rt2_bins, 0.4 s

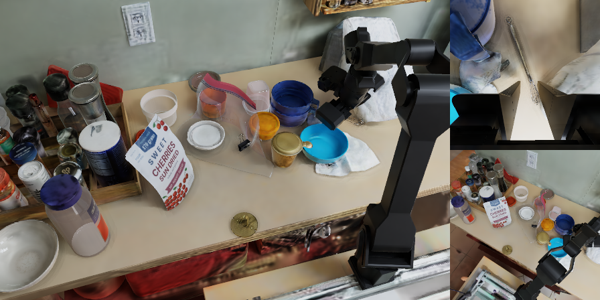R 395 -133 34, 28 -16 -95, 40 -88 26, 29. Camera -194 347 712, 62 -16 -77, -25 -97 0

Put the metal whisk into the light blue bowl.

0 132 129 119 129 128 138 164
